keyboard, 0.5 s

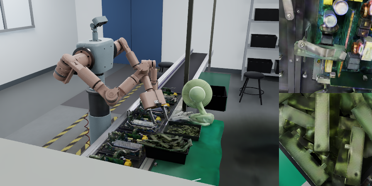R 125 692 1422, 31 75 -58, -88 0 -48, 82. L 107 789 1895, 0 100 0, -22 0 -98, 80. Camera 893, 0 34 94, 100 0 0

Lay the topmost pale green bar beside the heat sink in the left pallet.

R> d2 r1 w1 e1 L> d1 r6 q1
